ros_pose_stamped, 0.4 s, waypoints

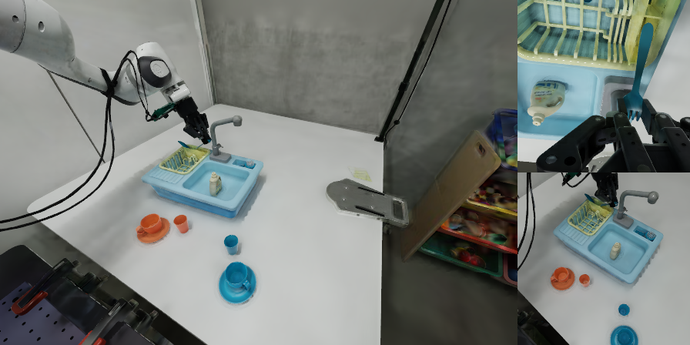R 747 98 173, 8 -41 -91, 98 18 0, 23. Camera 212 -390 564, 70 34 -63, 43 -90 0
pose: {position: {x: 0.7466, y: 0.0976, z: 0.1725}, orientation: {x: 0.625, y: 0.751, z: -0.137, w: 0.165}}
gripper: {position: 0.0229}

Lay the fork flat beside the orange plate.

pose: {position: {x: 0.6361, y: 0.1368, z: 0.1860}, orientation: {x: 0.458, y: 0.876, z: -0.109, w: 0.103}}
gripper: {position: 0.0000}
